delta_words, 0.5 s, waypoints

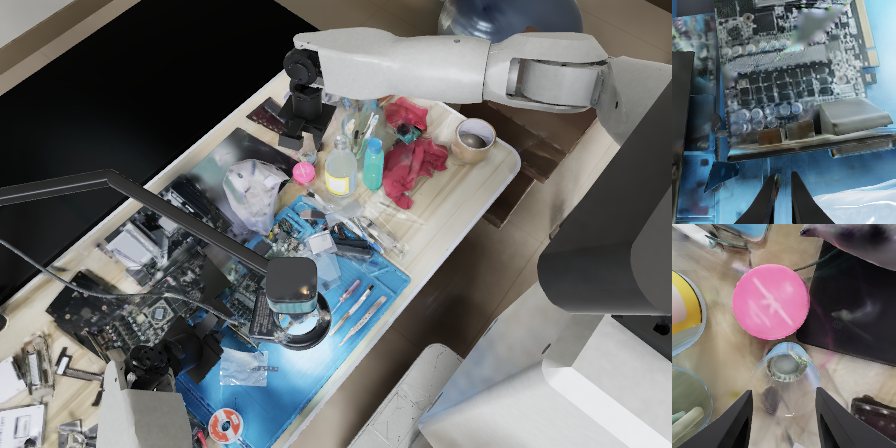R -59 889 617, -2 98 -18, -94 4 33, 39. L -221 920 207, 31 84 45, 72 10 -69, 10. Camera 941, 0 90 43, 100 0 0

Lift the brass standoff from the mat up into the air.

R open 1 L right 3 down 2 away 3 tipaway 0 open 1
